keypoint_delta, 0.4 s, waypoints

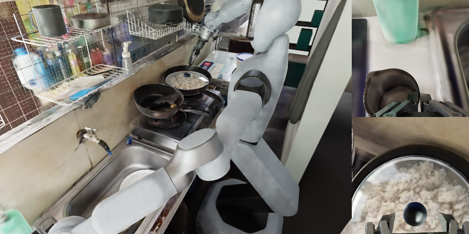R 88 534 1367, -43 90 2, 4 0 100, 64. L -356 741 319, -44 85 28, 53 0 85, 5. Camera 998, 0 57 82, 100 0 0

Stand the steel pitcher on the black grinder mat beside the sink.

R500500500500499496500500505 L495508493497499496502499503
